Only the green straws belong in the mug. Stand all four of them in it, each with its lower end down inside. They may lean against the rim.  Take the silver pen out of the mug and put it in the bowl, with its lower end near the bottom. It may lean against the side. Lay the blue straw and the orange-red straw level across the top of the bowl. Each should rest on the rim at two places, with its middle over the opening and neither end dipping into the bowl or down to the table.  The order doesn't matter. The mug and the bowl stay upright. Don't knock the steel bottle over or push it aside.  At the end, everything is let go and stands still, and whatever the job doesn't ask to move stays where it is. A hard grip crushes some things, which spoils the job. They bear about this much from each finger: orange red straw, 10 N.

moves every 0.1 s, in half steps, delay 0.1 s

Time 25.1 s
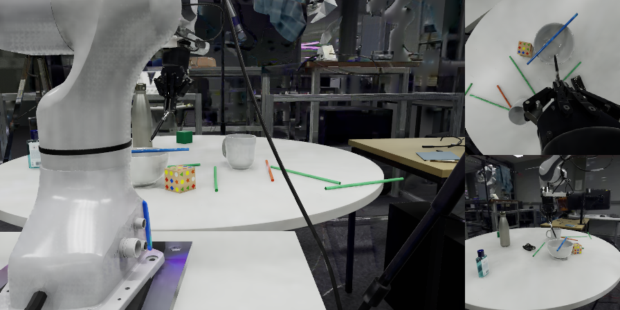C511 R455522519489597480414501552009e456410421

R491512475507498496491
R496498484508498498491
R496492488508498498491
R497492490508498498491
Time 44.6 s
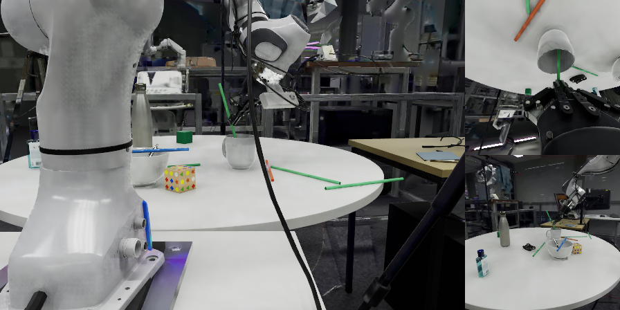C511 R499530540453575546429498430008e485419421

R505510518
R505510518
R505510518
R502508517
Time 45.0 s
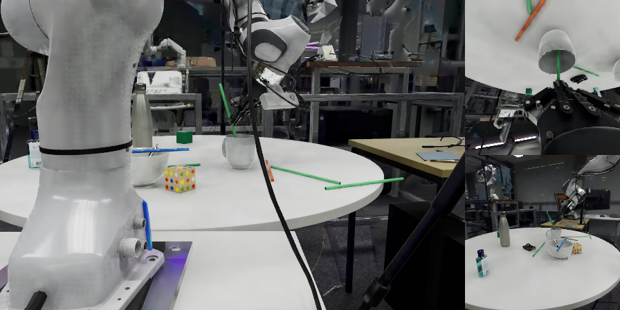C511 R500530540453575546428498430008e485419421

R501506515
R504502512
R505498509
R505498504
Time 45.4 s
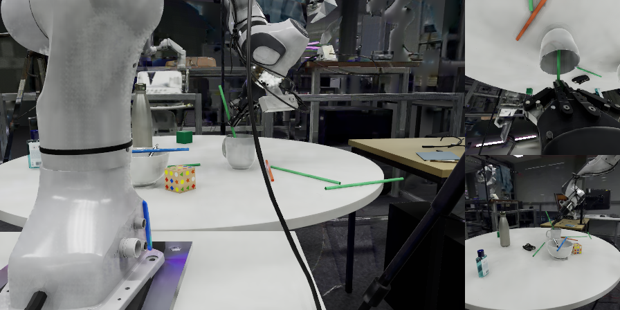C511 R500532542454575548428500431008e486420422

hold
hold
hold
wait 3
R499500498500500500518
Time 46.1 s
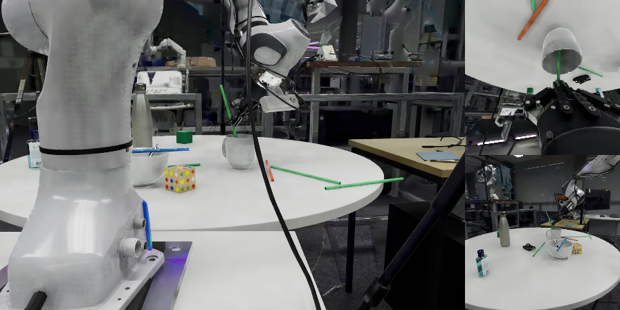C511 R500531543454574548428500431008e486421422

R499498498500500500518
R499498498500500500515
R499498498500500500506
hold
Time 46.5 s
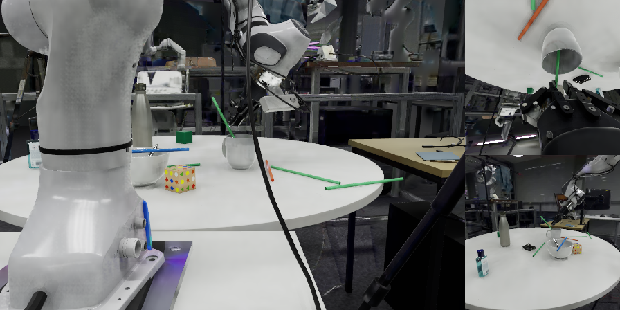C511 R500531543454574548428500431026e486421422

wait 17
R498502496
hold
hold
hold
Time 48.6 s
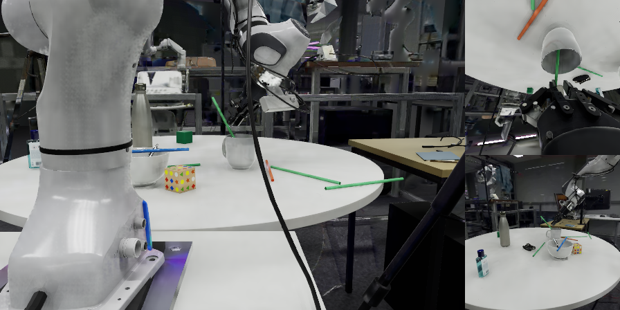C511 R500531542454574548428500431026e486420422

R516478487492500493500
R532458474485500485500
R569466447468502469500
R598480425452506456500
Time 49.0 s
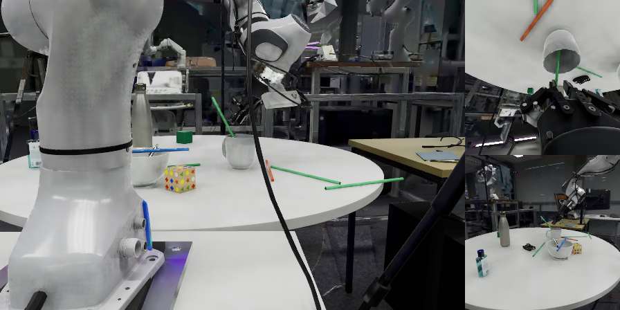C511 R503529541457577546428501430026e485419421

R617512413438508447500
R623540412434510444500
R622564419433512443500
R627578428432512441500
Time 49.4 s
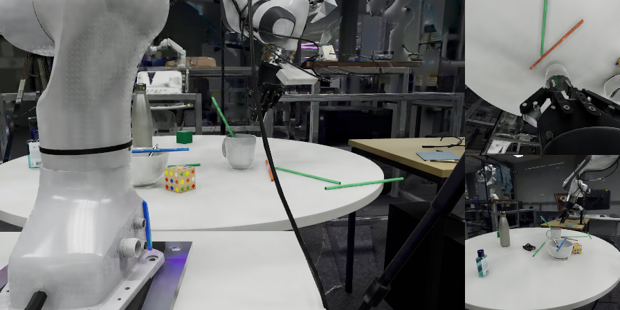C511 R522530525483597519427500432026e479417422

R626588440432512441500
R626594451435510442500
R617590465442510447500
R609584474447508451500
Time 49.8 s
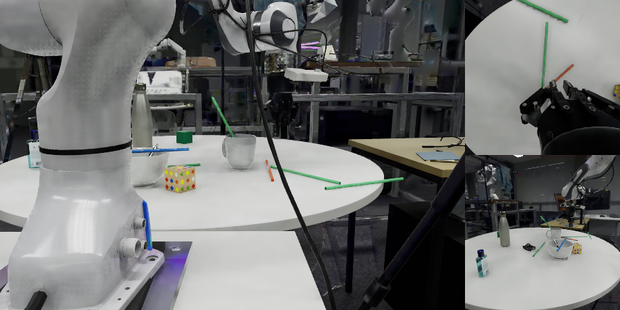C511 R536540514506599490424498435026e477422428

R592572485461506460500
R579560495471504468500
R555538505483504477500
R540520511489504483500
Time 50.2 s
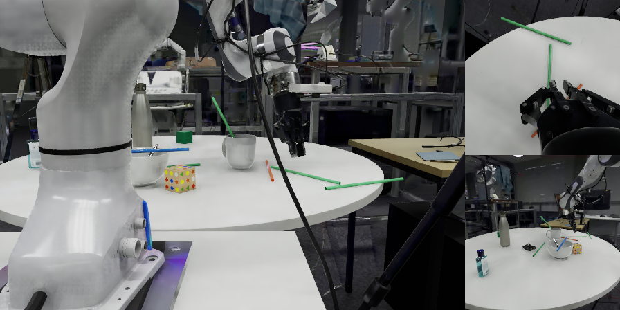C511 R547551508521594471423498436026e477432437

R525506514492502486500
R519500515493502488500
R516502514493502488500
R516504512494502489500
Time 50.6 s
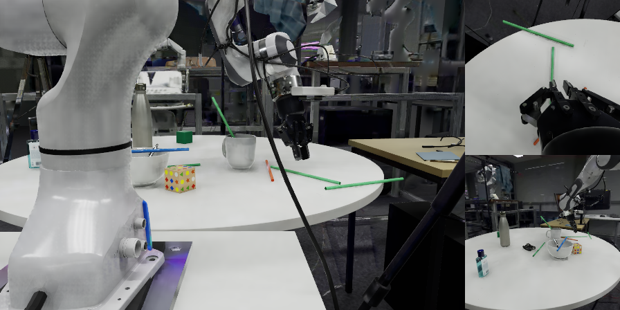C511 R548552508522593470422498437026e477435439

R513506511497500490500
R509508509499500494500
R507504505
R504500503
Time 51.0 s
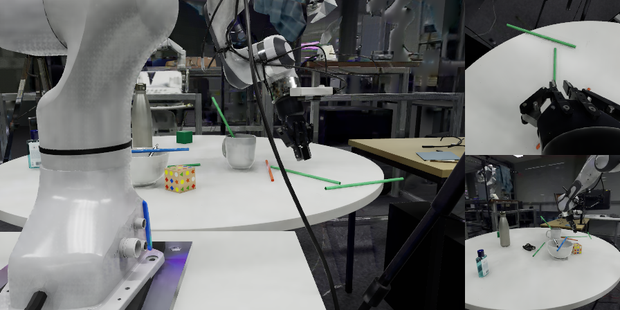C511 R550552510526591468422500437026e477437440

hold
R499496498
R498498496
R496498497
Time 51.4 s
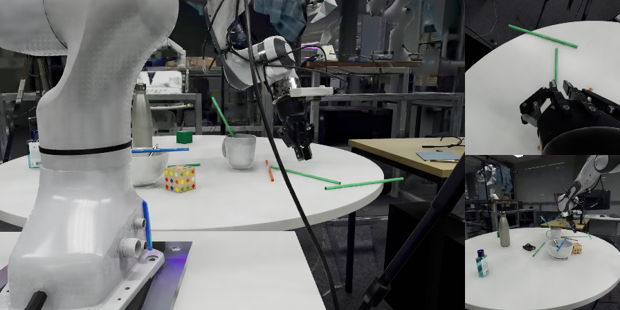C511 R551552510527591468422501437026e477437441

R496498497
R496498497
R496498497
R496498497
R496498497
R496498497
R496498497
R496498497
R496498497
R496500497
R496500497
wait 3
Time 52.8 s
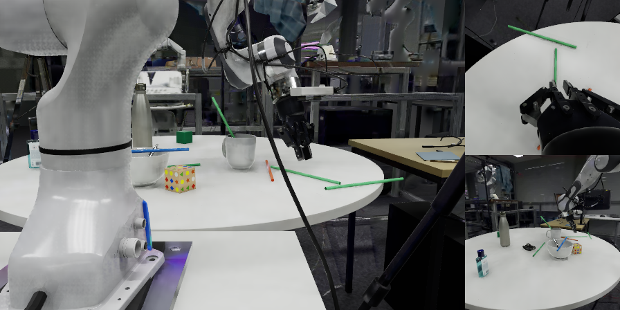C511 R550552509526591468422501437026e477437440

hold
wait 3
R501514502
R499526503
R500540504
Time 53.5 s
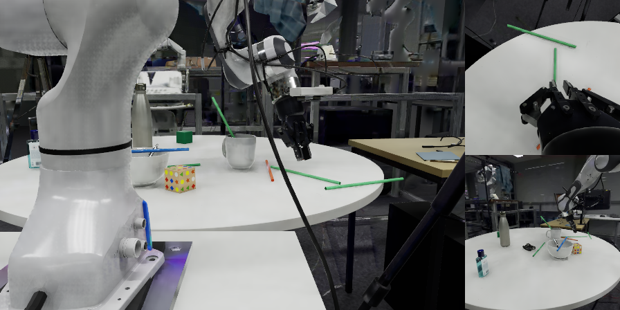C511 R550553509526591468422500437026e477437440

R502550508
R506554511
R508552511
R509544513
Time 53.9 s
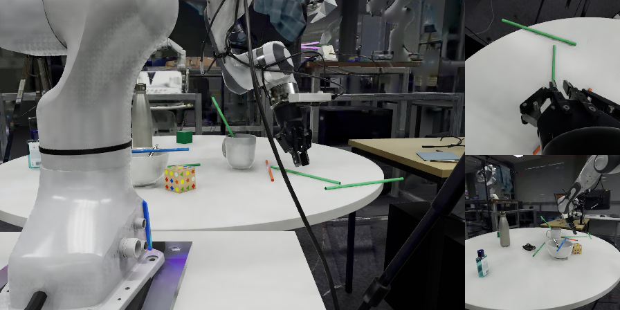C511 R548557508525591467423499437026e477438441

R510534515
R511526517
R511522517
R511520517
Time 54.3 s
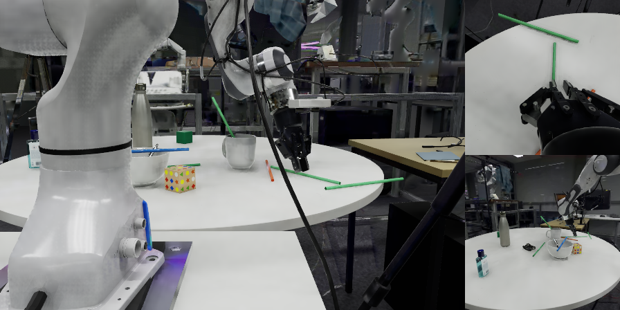C511 R548560508525591467423498436026e478440442

R511518517
R511518517
R511518517
R510516515
R508510511
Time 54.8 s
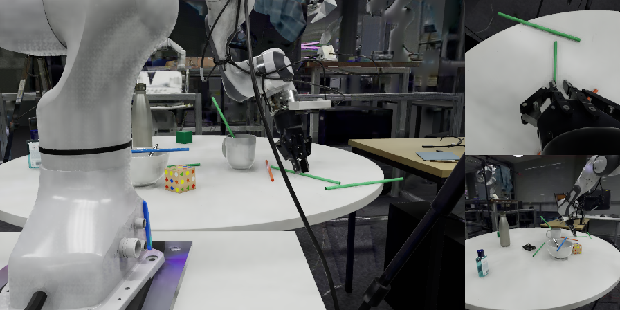C511 R549561509526591468422500437026e478441442

R506506508
R503500505
hold
hold
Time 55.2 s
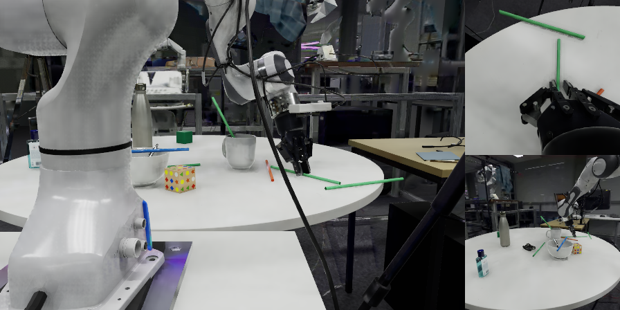C511 R550563510526591469422501437026e478443443

hold
R498498496
R498498496
R498498496
R498498496
R498498496
R498498496
R498498496
R498498496
R498498496
R498498496
R498498496
R498498496
R498498496
R498498496
R498498496498500501482
R498498496498500501482
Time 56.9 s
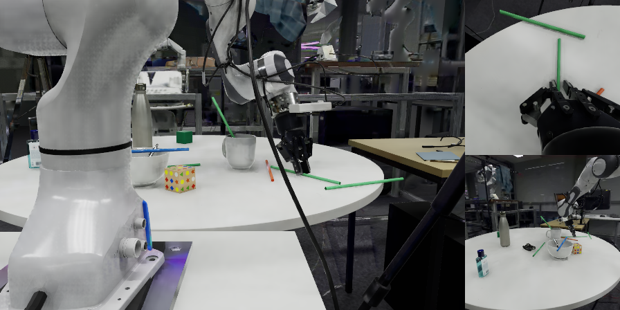C511 R550563510526591469422501437024e478443443

R499498498498500501485
R500498500498500501494
hold
hold
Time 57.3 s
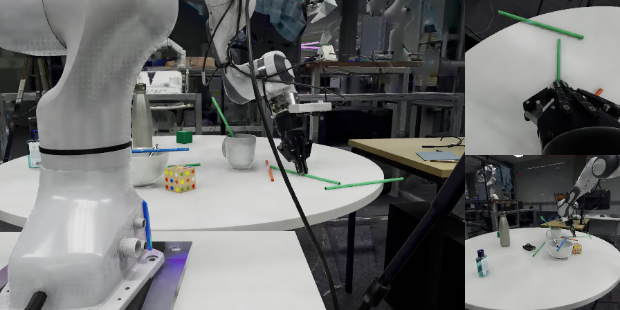C511 R550563510526591468422500438008e478443443

R502498504
R502498504
hold
hold
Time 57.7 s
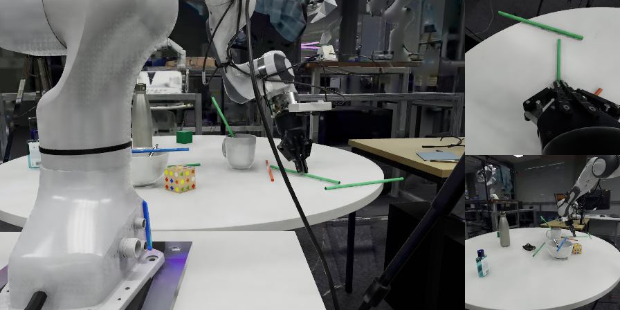C511 R550562510526591468422500438008e478443443

hold
hold
hold
R498480501504498503500
R497458504506498503500
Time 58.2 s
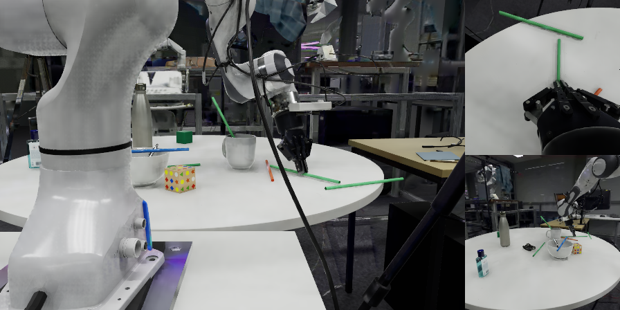C511 R550562510525591468422500437008e478442443

R487416509519498515500
R474380514531498524500
R448354521541496535500
R428342527549494542500
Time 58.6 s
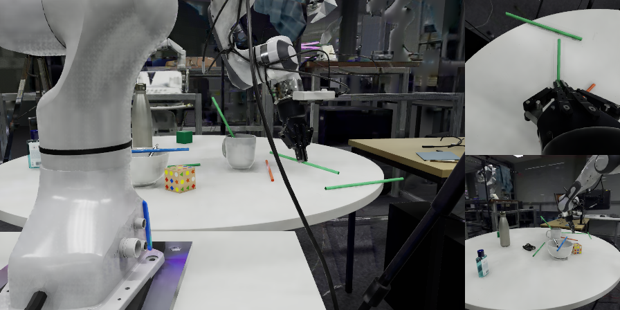C511 R549552514519595476423500437008e479436439

R406346536553494544500
R394356543555492543500
R385372548554492542500
R381384554553494540500
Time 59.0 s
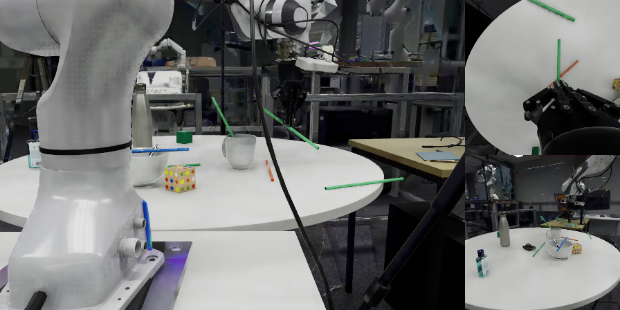C511 R537528522495600502424497435008e480422427

R379396558553496540500
R379404562552496538500
R382418560549496537500
R387428560547498536500
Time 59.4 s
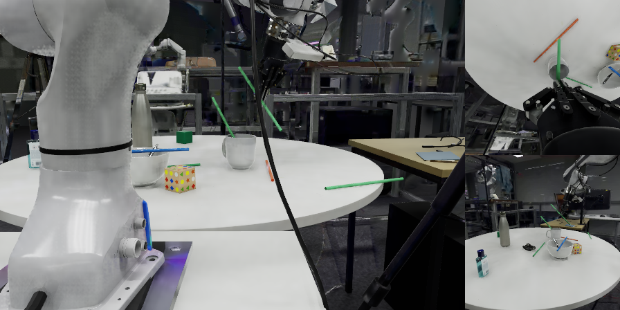C511 R518510534471591528427497431008e479414418

R399456553538500529500
R412480547533500523500
R440516527521502514500
R465540512513504507500
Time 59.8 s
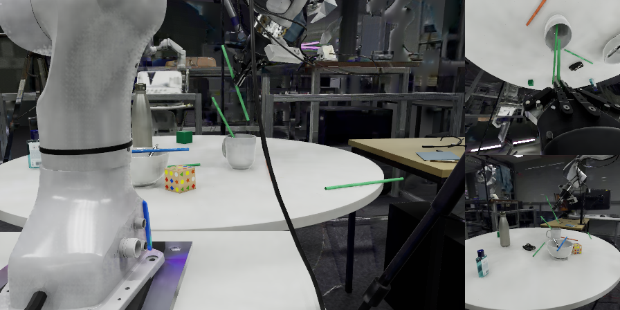C511 R499501545452576545430498429008e479412416

R491542500507504501500
R504534498504504498500
R510522497503506496500
R510514497502506495500
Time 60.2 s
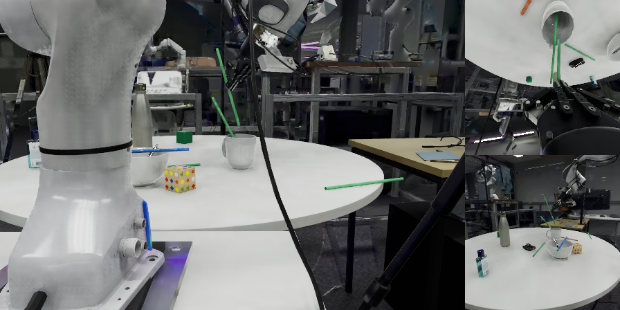C511 R497505545451574546430498428008e479413417

R508512498500506496500
R505512497500504496500
R504512495
R503508494
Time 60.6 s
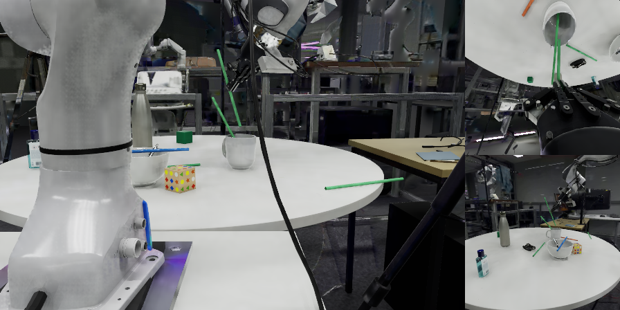C511 R498506545452574548429499429008e479413417

R502504495
R503500496
hold
R501498497
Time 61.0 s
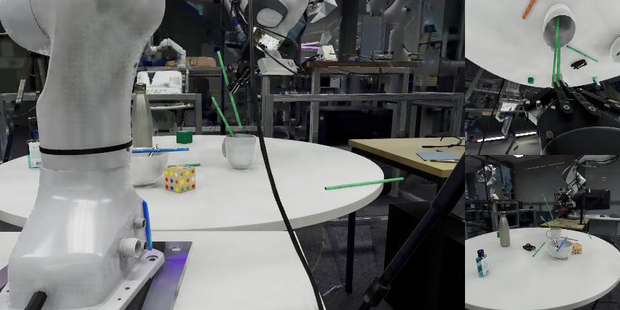C511 R498507545453574548428500430008e479413417

hold
hold
hold
hold
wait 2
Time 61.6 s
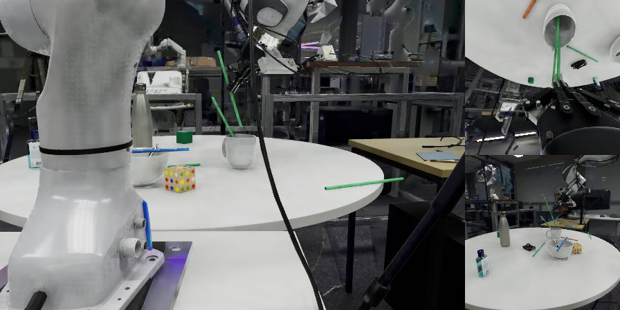C511 R498506545453574548429500430008e479413416

hold
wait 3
R504526500
R509552500
R516582501
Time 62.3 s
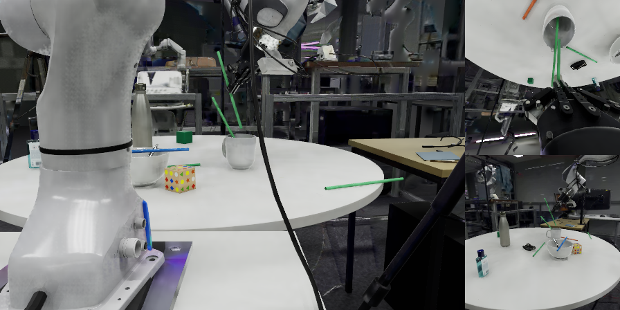C511 R498507544453575547429500430008e480413417

R523604506
R526606511
R524600515
R519578519506502503500
